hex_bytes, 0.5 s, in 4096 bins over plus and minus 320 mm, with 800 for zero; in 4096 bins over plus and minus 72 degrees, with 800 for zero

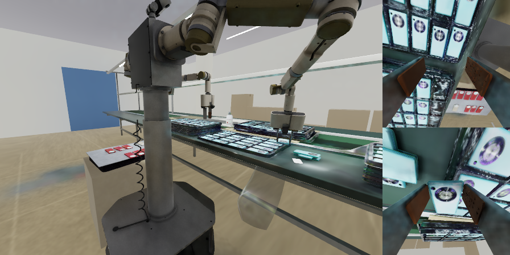R 528 222 814, 15 95 28, -84 -3 54, 54. L 125 122 1130, 0 100 -1, -59 0 -81, 67. Camera 283, 0 18 98, 100 0 0

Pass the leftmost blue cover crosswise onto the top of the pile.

93F5BC78A8BD7D39B67ED800800800800800800392
